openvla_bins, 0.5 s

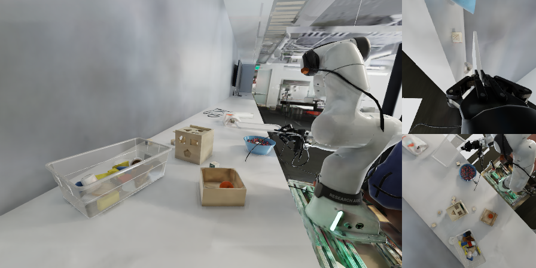R 499 -18 1124, -73 -23 64, 6 -96 -28, 13. Camera 358, 6 -96 -29

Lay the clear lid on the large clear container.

80 79 112 128 107 121 0
